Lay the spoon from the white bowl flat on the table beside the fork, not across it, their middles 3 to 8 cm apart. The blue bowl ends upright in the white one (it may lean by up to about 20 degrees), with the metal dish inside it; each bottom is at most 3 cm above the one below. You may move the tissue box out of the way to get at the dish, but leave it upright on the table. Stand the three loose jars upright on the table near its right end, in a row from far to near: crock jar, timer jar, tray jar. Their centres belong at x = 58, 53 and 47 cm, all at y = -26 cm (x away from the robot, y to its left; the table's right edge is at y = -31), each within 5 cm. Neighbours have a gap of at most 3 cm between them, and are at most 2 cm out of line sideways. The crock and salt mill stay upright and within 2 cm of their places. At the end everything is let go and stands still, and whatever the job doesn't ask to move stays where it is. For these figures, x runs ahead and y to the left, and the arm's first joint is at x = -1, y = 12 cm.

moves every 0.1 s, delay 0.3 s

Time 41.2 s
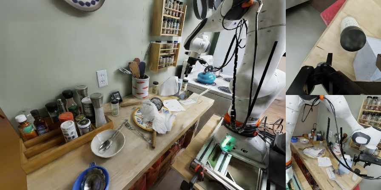C528 R599581511481598507479503402072e609468398

R425485465505522509500
R425498465505523510500
R425507465505523510500
R430517465505522510500
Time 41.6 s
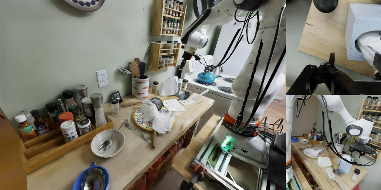C528 R576570502473595515459503409068e611462385

R434522466504522510500
R441526467504520509500
R447528469504518508500
R458526476503515507500
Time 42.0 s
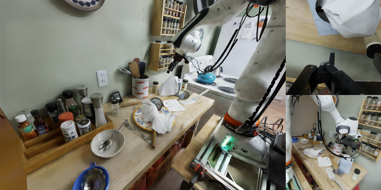C528 R553573493468591527441503419068e609461379

R467524483502512505500
R481518492501509503500
R491512499500506501500
R496507502500504501500
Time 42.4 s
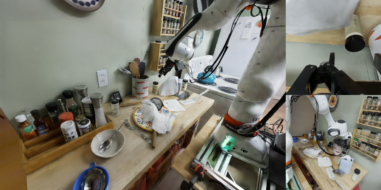C528 R539578484465587535431501428068e606461378

R498505503
R497504502
R497504502
R496504501
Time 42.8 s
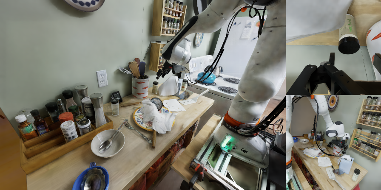C528 R537581482465586537427500432068e603462379

R496504501
R496502501
R497501502
R498499502
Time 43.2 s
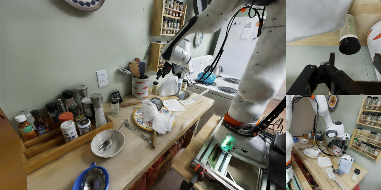C528 R537582482466586537427500432068e603462380

R499498502
R499499502
hold
hold
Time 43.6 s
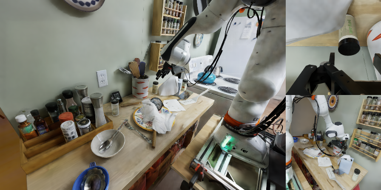C528 R536582482466586537426500432068e602462380

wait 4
R497507503
R494515507
R491523510499499499500
R490527513
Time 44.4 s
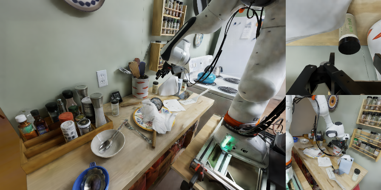C528 R536582483466586537426499433068e601463381

R491526515
R492524516
R493521515
R494520515
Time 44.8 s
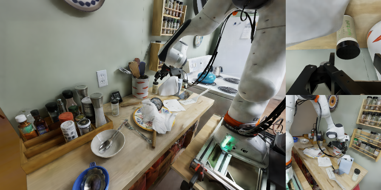C528 R533587484466587536425498434068e598464384

R495519514502498499500
R495518514502498499500
R495517514
R495516513
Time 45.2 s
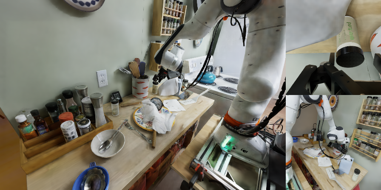C528 R530594486466587536425498434068e593468390

R497511511
R499506508
R501501506
R502498505
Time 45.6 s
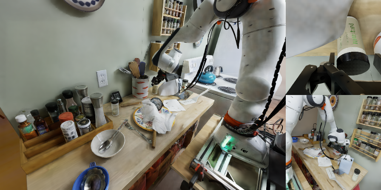C528 R528599489466587535425498433068e590471395

R503498504
R503498504
R503499503
R502499502
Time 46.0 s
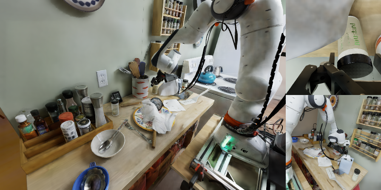C528 R528601490466587536425498433068e589472396

hold
hold
hold
R500500499500500500460
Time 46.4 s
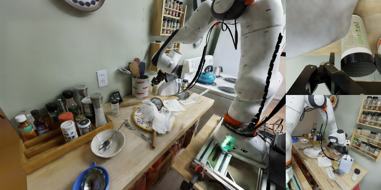C528 R529600491466587536426500432068e590472397

R500500499500500500460
R500500499500500500460
R500500500500500500460
R501500500500500500460
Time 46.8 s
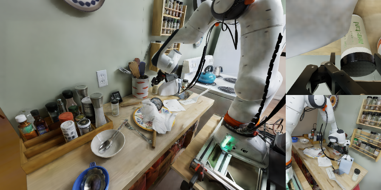C528 R528600491466587536426500432056e590472397

R501500500500500500460
R501500500500500500460
hold
hold
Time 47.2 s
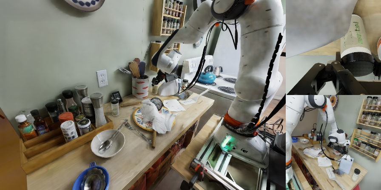C528 R528600491466587537426500432050e590472397

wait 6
R499493503
R499485506
R508480517
R515476525499501501490
R528473530
R538472532
R547473533
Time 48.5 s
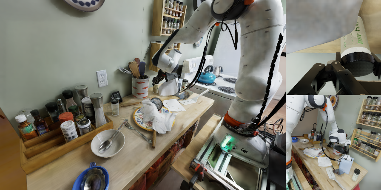C528 R531598495467586538427502432050e591472397

R553475533
R547483539498498500490
R539491544498497500490
R532496543498497500490
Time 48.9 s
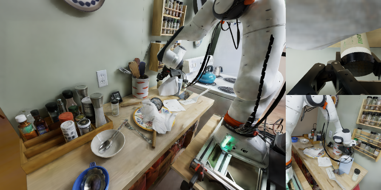C528 R542593505467586539425501434050e594471398

R529500543
R535497536499499500490
R541492530499500500490
R547491531
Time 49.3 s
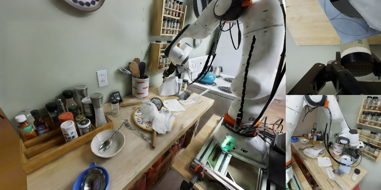C528 R556590517467586538425500434050e599472401

R549491534498500500490
R541494533
R532499530
R516501520
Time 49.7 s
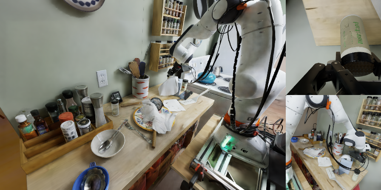C528 R571588528467586539424500435050e602474406

R505502512
R499501506
R497500503
R498499501
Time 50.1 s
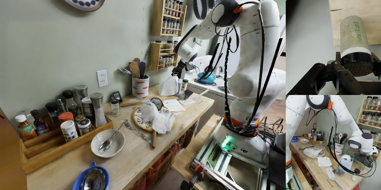C528 R580588534467586539423500436050e605475409

R498498501
R499498501
hold
hold
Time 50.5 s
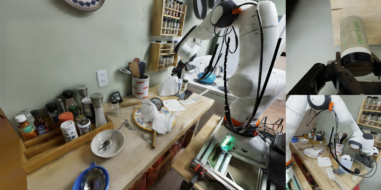C528 R579588535467586538424500435050e604476410

hold
hold
hold
hold
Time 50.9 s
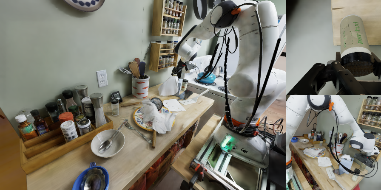C528 R579588536467587537425500434050e604476410

hold
hold
hold
hold
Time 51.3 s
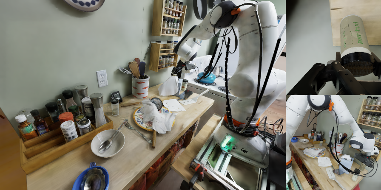C528 R579588535467587537424499435050e604477410

hold
R500508500
R500517500
R501525500501501500490
R500529501
R500525503
R499520504503500500490
R500514505503500501490
R500511506504500501490
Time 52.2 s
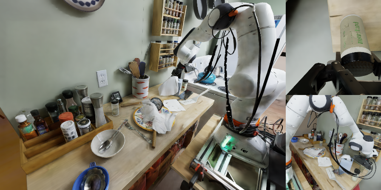C528 R579596534468588536424498435050e603479413

R501507505504500501490
R501504505504500501490
R500501504503499501490
R500500504503499501490
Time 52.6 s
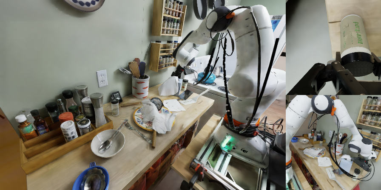C528 R579600534468588536423498436050e603481415

R500500504503499501490
R500500503
R501500503
R501500502
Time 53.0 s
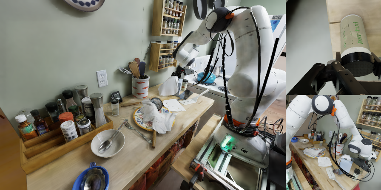C528 R579600535468588536423499436050e603481415

hold
hold
hold
R499500500500500499526
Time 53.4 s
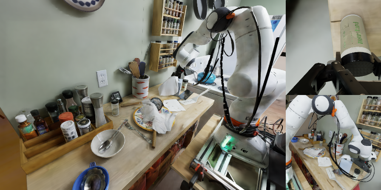C528 R579600535467587538424499435050e604481416

R500500500500500499526
R500500500500500500526
R500501499500500500520
R500502498499500500511
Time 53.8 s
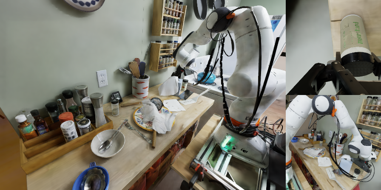C528 R579600536467586538424500435056e604481416

R500502498
R500502498
R500502498
R500502498
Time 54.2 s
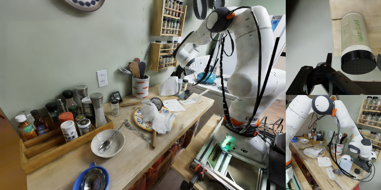C528 R579600536467586538424500435076e604481416

R500501498
hold
hold
hold
hold
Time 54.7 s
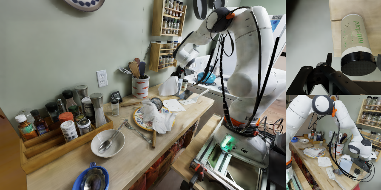C528 R579600536467586538424499435076e604482416

hold
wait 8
R504489495
R508479490
R512465484
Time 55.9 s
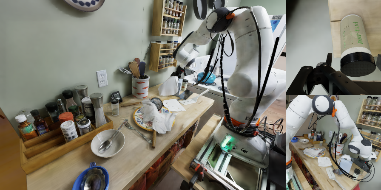C528 R579600536467587538424499435076e604481416

R514454476
R505450467500498499500
R495451459500495498500
R478452447500491496500
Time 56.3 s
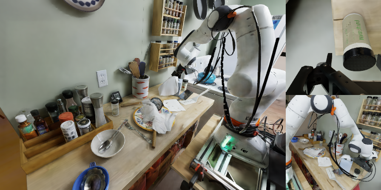C528 R582594535468587538424500435076e605478412

R465454437500488494500
R457457427501486493500
R454460420501485493500
R454467416501482491493
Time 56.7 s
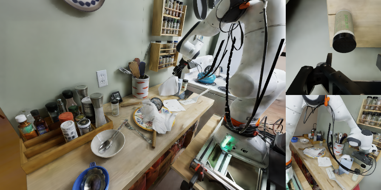C528 R578580525468588536429503430076e607469400

R456473414501479489493
R456482413502477489487
R455488413502476488493
R455497414502476489487
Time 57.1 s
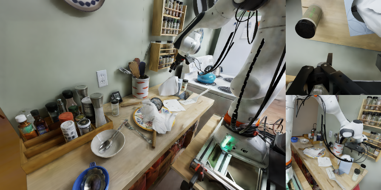C528 R565572506471591531441508420071e608463385

R456502416502476489494
R457506418502477489489
R458509419503478490495
R457509420503479490488
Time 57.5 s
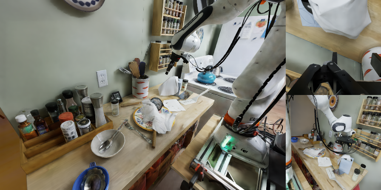C528 R550570482476594524464514408057e612459372

R457509421503478490491
R457508422503477489486
R456507423503476489493
R456506424503477489494
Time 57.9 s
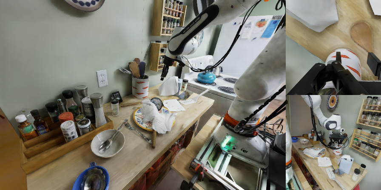C528 R534575454482597519491518402042e613458363

R455506425502478489500
R454506425502477489500
R451505426502476489500
R447505428501475489500
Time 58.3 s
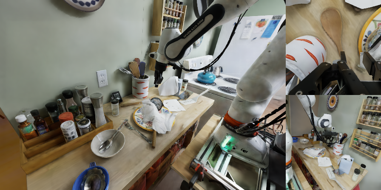C528 R523579433489598518514519403035e612458360

R444507429500475489500
R443509431500475488500
R442511432499476488500
R441512432499477489500
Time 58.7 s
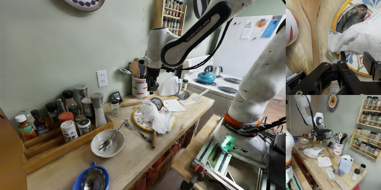C528 R512581409497598519539518410035e609459358

R440513431498478489500
R440513430497479490500
R440514429497480490500
R441514430497482490500
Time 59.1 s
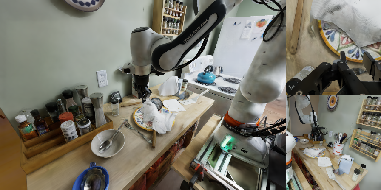C528 R498584387506597522564513424035e597461363

R442514430497483491500
R449512440496486493500
R456511450496489494500
R469507468496494496500
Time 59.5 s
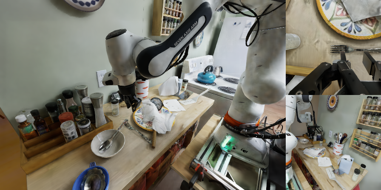C528 R487586370511596525577507437035e584466368

R478503480496497498500
R484500487496498499500
R488498490497498500500
R490498489497498500500
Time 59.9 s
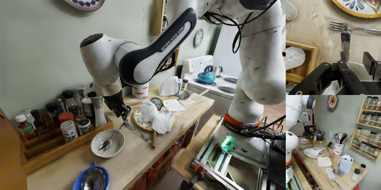C528 R478590358515595526584502445035e572473370

R491498489497498500500
R493499490497498500500
R495500493497498500500
R498500497
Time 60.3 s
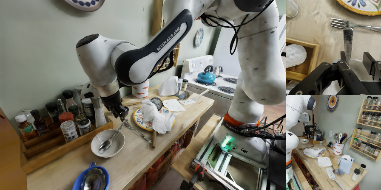C528 R476590357515596525584501445035e570474370

hold
hold
hold
hold
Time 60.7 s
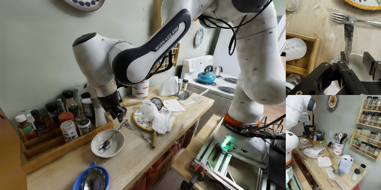C528 R474590355514596524585501447035e569475371

hold
R502500498
R501500498
hold
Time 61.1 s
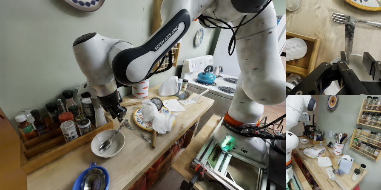C528 R474590356514596524585500447035e569475371

hold
R502510503
R504520505500498500500
R505528507500497500500
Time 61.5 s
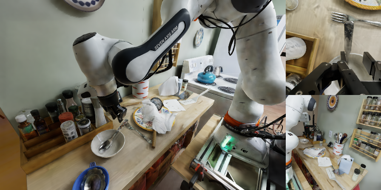C528 R474590355515596523585500447035e569476371

R504532509500496501500
R501531510501497502500
R500527511502497503500
R499524510502498503500
R499522509502498503500
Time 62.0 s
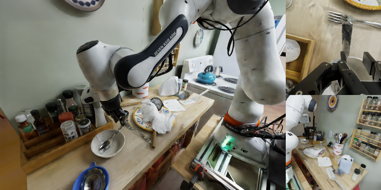C528 R477596356517596521585497448035e568477372

R499521509502499503500
R499520509502499503500
R498515508502499503500
R497511506502500503500
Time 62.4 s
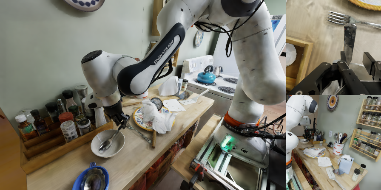C528 R478603357517596521586496449035e566479374

R497507505503500503500
R496505505503500503500
R496504505503500503500
R496504504503500503500
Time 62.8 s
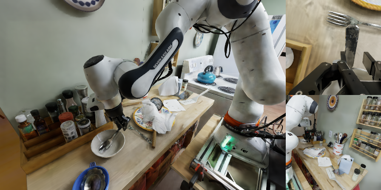C528 R478605358517596521586496449035e565479374

R497504503502500503500
R499504501
R500502500
hold
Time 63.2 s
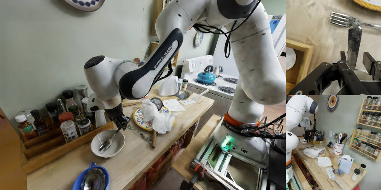C528 R477606359515596522586498450035e565480374

hold
hold
R500498501
R500498501
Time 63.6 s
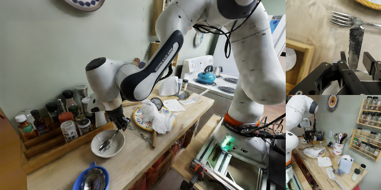C528 R477607359514596523586499450035e565480374

R500498501
R500498501
R500498501
R500498501
R500498500500500500465
R500498500500500500465
R500499500500500500467
R501499500500500500476
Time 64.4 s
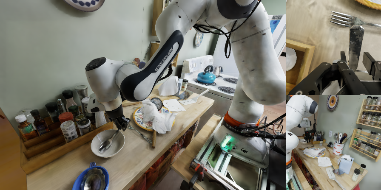C528 R477607359514596523586500450033e565480374

R501500500500500500483
R501500500500500500483
R501500500500500500483
hold
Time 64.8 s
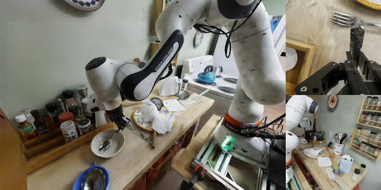C528 R477606359514596523586500450017e566479373

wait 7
R499490498
R499480496
R503470494499513503490
R508464491498526506490
R517462490498538508490
R523463492498544510490
R531468492498545510490
R537473492498545511490
